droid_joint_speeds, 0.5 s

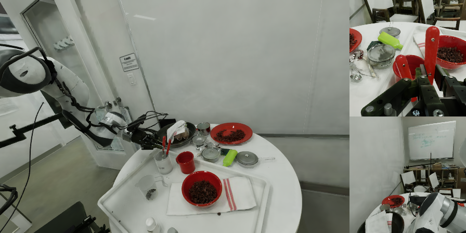R joints 26 41 4 -108 -73 102 -32, 591 82 167, 35 -86 -37, -92 -39 2, 14. Camera 290 -461 566, 57 72 -39, 70 -68 -24

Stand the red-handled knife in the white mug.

[-0.02, 0.01, 0.02, 0.00, -0.01, -0.01, 0.01, 1.00]
